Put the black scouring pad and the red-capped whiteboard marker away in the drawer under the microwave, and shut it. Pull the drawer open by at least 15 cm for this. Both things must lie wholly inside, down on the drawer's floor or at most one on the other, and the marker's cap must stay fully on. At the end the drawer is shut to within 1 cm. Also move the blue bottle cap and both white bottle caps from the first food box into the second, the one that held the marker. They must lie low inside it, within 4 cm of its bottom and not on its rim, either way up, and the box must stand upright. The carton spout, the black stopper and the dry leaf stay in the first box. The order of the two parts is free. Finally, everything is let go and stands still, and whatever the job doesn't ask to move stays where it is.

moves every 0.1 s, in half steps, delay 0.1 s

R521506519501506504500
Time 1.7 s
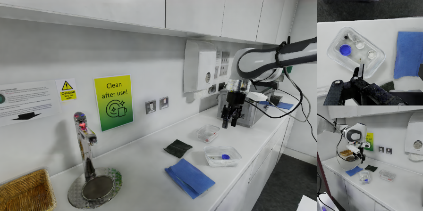C519 R578584404486598485424480438087e651504313

R543512539502514510500
R564516556502520514500
R557514547500516514500
R556514545501516516500
R554514545503516518500
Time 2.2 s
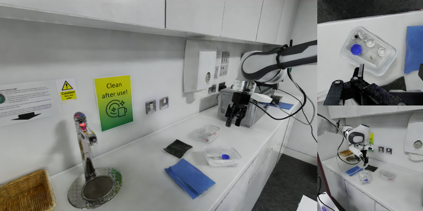C519 R588587413479597487419476447087e652504314

R562516552503520520500
R551512540503516518500
R554514542503516518500
R556514545503518518500
R564518552503520520500
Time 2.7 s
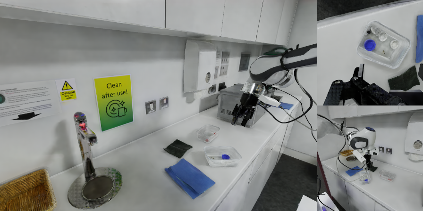C519 R600590421469595492415468457087e653504314

R552514542503516516500
R556518543503516516500
R557520547505518515500
R566524554505520517500
R554520545503516516500
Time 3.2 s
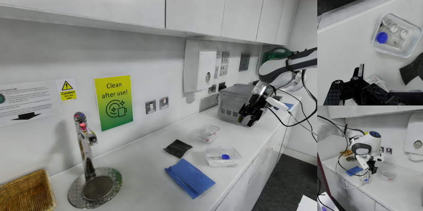C519 R612593429459591497414461467087e654505316

R558522545503516516500
R561522548503518516500
R570524553505520517500
R558520545504516513500
R562522544504516513500
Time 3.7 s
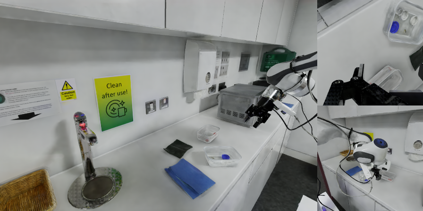C519 R623596436451587503415453476087e655505319

R565524546502518514500
R576526550503520516500
R564520544504516513500
R569520547504518513500
R571522549504518513500
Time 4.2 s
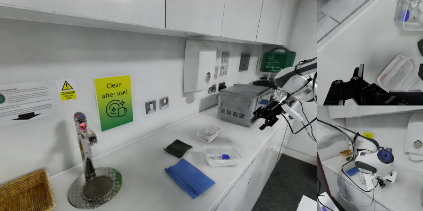C519 R634601441444582510417446486087e654505324

R580524551505522515500
R568522543504516511500
R572524540502516512500
R573524538502516512500
R582526539503518516500
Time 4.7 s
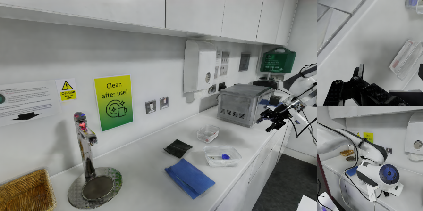C519 R647605447440577520421439496087e653506330

R568520531502514512500
R571522526500514514500
R573522526501514516500
R584526526503516518500
R571522522502512514500
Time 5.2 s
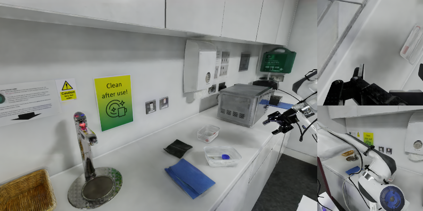C519 R663610450435570530428431506087e652508340

R574526520502514514500
R574528520502516514500
R584534518503518516500
R569528514502512514500
R566540515503514516500
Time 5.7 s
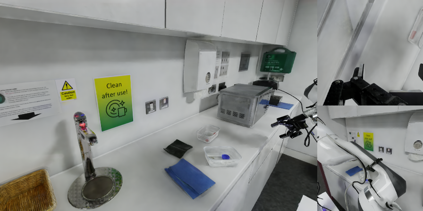C519 R676616451434564538435425514087e653512350

R560552518503518518500
R560564520503522520500
R552580519504524522500
R540590522504524522500
R530596521504524522500
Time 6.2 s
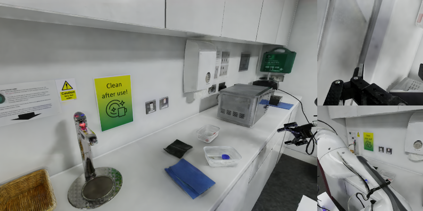C519 R685627453434557549447418522087e655517360

R517570517503516516500
R507570517505516515500
R501570520505518517500
R497574521507520519500
R498566513507516517500
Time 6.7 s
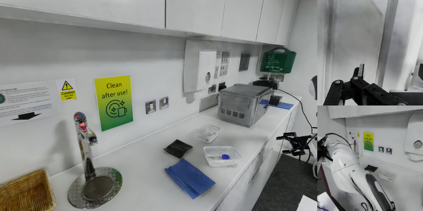C519 R686642456436550558458414529087e657525370

R496562511507514515500
R496550511506512513500
R494540511506512511500
R493534509506510509500
R495526509506508509500
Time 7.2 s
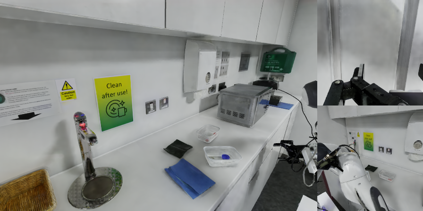C519 R684654457438546564467411532087e659532376

R497520507505506507500
R499516506507506507500
R499514506507506507500
R497514507507506507500
R497514507507504507500
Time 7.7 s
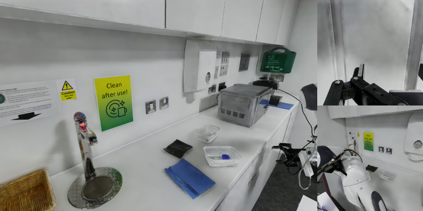C519 R684658457440544567471410533087e659534379

R499508504507504505500
R501502504507502505500
R501498506507502503500
R501494506507502503500
R501494506507500503500
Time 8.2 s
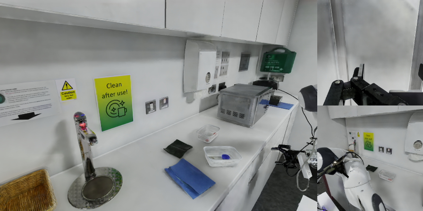C519 R683660458440543567472410533087e660536379

R503494504505500503500
R503496504
R503498504
hold
hold
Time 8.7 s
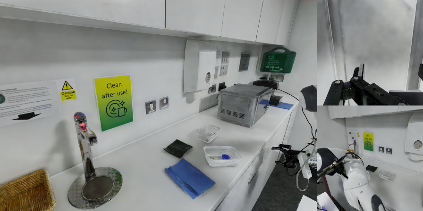C519 R683659458440541568473409531087e660536379

hold
R487506518
R472512535
R463516543
R461522545
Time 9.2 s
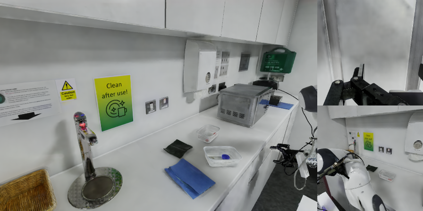C519 R680659461439538569475408529087e660537380

R466526540495500497500
R474528535495502495500
R484522523493502495500
R492516514493502495500
R497510509493502495500
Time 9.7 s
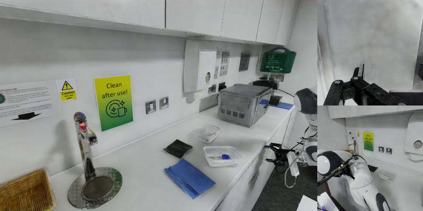C519 R675662467438537569475407528087e658539382

R503508506493502495500
R503508504493502495500
R500506502493502497500
R496514503493502497500
R498524500495502497500
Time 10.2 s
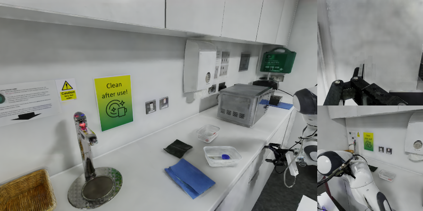C519 R675663468439541568473409531087e657540383

R502528498495500495500
R505532495495500495500
R517532481488500490500
R529532467483500485500
R547532445474500478500
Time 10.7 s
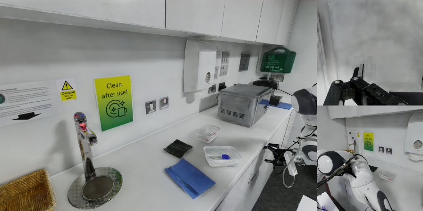C519 R675664468440542568472409531087e656539383

R564530424467500471500
R583528403462502468500
R595526388462504468500
R591526391465506472500
R593524389467506473500
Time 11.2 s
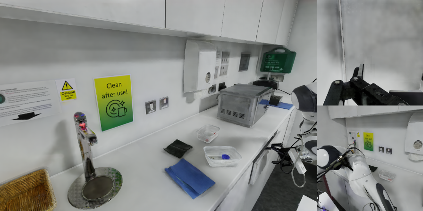C519 R683664460446560559459420544087e653534379

R591524389469504475500
R587522394469504475500
R587522392470504477500
R587522390472504476500
R583522394472502478500
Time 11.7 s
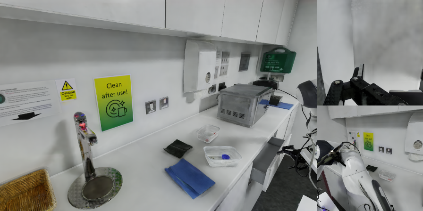C519 R695663446454573551451432554087e653529375

R585520392474502478500
R587520390474502478500
R568520409479502481500
R561520417481504483500
R554518422481502485500
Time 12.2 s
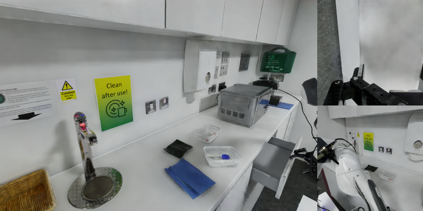C519 R707662434462581544445442560087e653527372

R543510432482502487500
R534502439482500489500
R521478456484500489500
R505454471486500490500
R493420483479500485500
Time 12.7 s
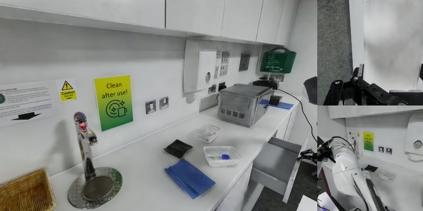C519 R713659429469588537442452565087e651523368

R478390490474500480500
R456376505470500477500
R436374517470500477500
R421386526470500477500
R416400529470500477500
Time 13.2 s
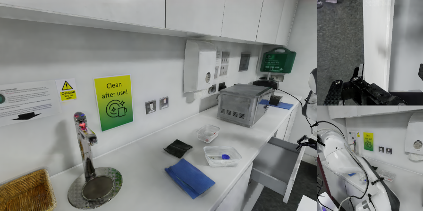C519 R707637436486597518435477573087e643514356

R418408530470500477500
R425410533470500477500
R452438514477500486500
R479466494483500493500
R502490475486500500500
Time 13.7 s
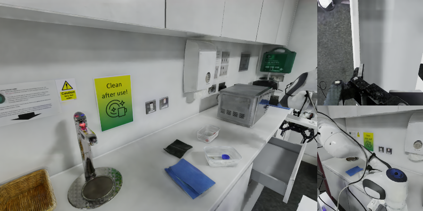C519 R694623445499600508433493574087e638511348

R514502465486500502500
R512504465488500502500
R511504468488500502500
R508504476492500501500
R504502485
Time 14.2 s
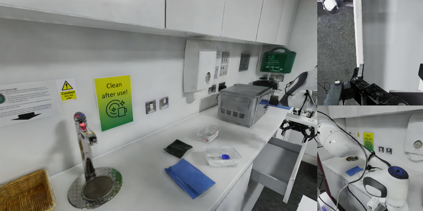C519 R695623442498600504434496575087e638511347

R501502494
hold
hold
hold
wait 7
R471492511498498500460
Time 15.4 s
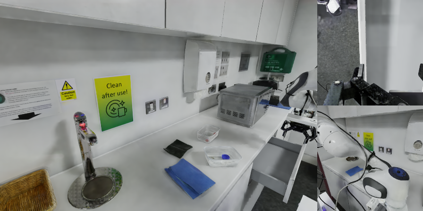C519 R696624441498600503434497575087e638510347

R443486520498498498460
R419480526495498497460
R429482522495498497460
R426482521495498495465
R428482518495498495475
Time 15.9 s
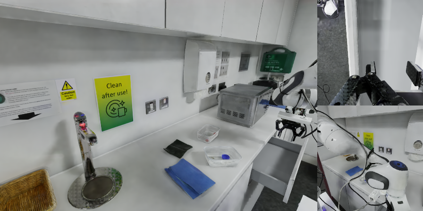C519 R684621445499600501433499574045e636510346

R420480520495498495484
R436484515495498495494
R434484515495498495500
R432484518495498493500
R423482521493498493500
